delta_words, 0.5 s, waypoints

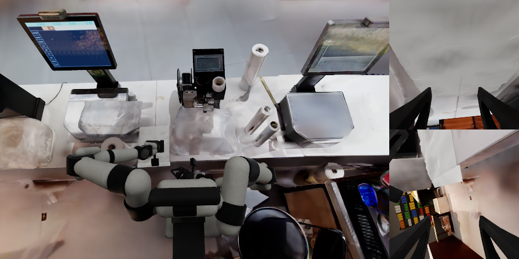R -123 1175 169, -85 42 32, 40 91 -15, 58. L -241 1147 333, -10 90 42, -99 -9 -6, 54. Camera 1208, -1 94 35, 100 1 0

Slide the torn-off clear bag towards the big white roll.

R right 0 tipaway 0 open 1 L left 2 down 33 away 3 tipnear 1 open 1
